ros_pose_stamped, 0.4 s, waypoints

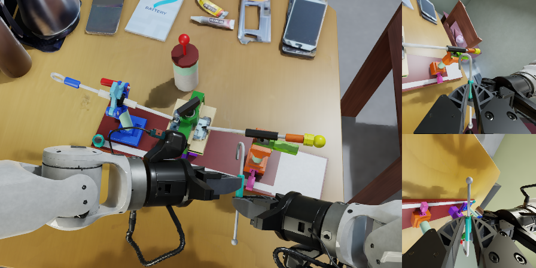R 285 -1 158, 30 79 -53, -39 61 69, 11. L 305 8 171, 25 -87 -43, -42 -50 76, 11. Camera 92 42 834, 40 4 -91, 11 -99 0
right_pose: {position: {x: 0.2850, y: -0.0013, z: 0.1578}, orientation: {x: -0.114, y: 0.868, z: 0.426, w: 0.227}}
right_gripper: {position: 0.0110}
left_pose: {position: {x: 0.3053, y: 0.0079, z: 0.1713}, orientation: {x: 0.837, y: -0.123, z: 0.220, w: 0.485}}
left_gripper: {position: 0.0106}

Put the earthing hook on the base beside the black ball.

right_pose: {position: {x: 0.2839, y: -0.0007, z: 0.1574}, orientation: {x: -0.116, y: 0.868, z: 0.426, w: 0.227}}
right_gripper: {position: 0.0000}
left_pose: {position: {x: 0.3048, y: 0.0075, z: 0.1716}, orientation: {x: 0.837, y: -0.122, z: 0.220, w: 0.486}}
left_gripper: {position: 0.0214}
